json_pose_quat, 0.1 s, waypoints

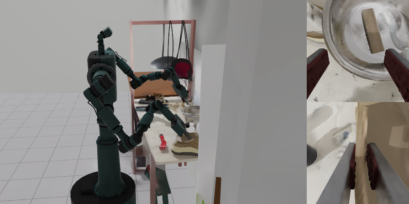R 501 -345 95, 66 -12 -75, -18 -98 0, 8. L 591 100 155, 43 7 -90, 20 -98 2, 55. Camera 79 -1766 855, 13 93 -34, 99 -14 0
{"right": {"position": [0.501, -0.345, 0.095], "rotation": [0.034, 0.931, -0.083, 0.355], "gripper": 0.008}, "left": {"position": [0.591, 0.100, 0.155], "rotation": [0.013, -0.969, -0.100, -0.225], "gripper": 0.055}}

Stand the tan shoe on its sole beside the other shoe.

{"right": {"position": [0.501, -0.340, 0.138], "rotation": [0.024, 0.930, -0.082, 0.358], "gripper": 0.000}, "left": {"position": [0.548, 0.117, 0.156], "rotation": [0.017, -0.947, -0.080, -0.311]}}
